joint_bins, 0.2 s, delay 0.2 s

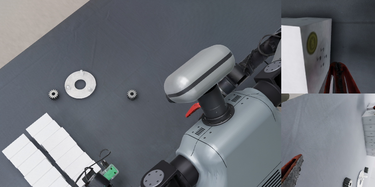R joints -11 115 -26 -61 -37 -67, 156 -96 102, 6 80 -60, 32 55 77, 91. L joints 0 97 -27 57 73 7, 217 361 63, 26 0 -97, -96 -5 -26, 0. Camera -81 399 1390, 32 -28 -90, -66 -75 0

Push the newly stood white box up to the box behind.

128 128 128 128 128 128 255 123 126 131 122 130 129 0
